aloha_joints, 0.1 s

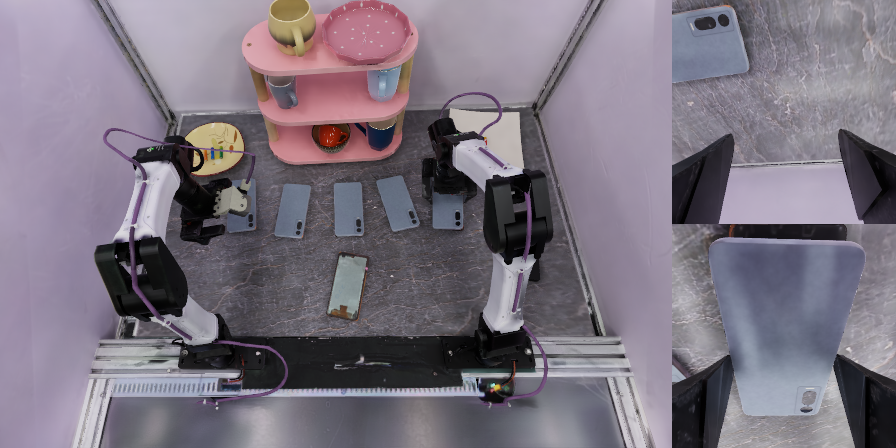R joints 10 118 87 -47 14 13, 397 -258 39, 24 -18 -95, -8 -98 17, 80. L joints 8 92 79 -79 14 98, 277 337 143, -1 -25 -97, -100 0 1, 85. Camera -166 -2 989, 46 4 -89, 0 -100 -4
[0.141, 1.609, 1.372, -1.373, 0.238, 1.707, 0.99, 0.177, 2.054, 1.511, -0.826, 0.244, 0.229, 0.94]

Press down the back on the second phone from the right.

[0.141, 1.607, 1.373, -1.371, 0.250, 1.706, 1.00, 0.177, 2.054, 1.512, -0.826, 0.244, 0.229, 0.79]
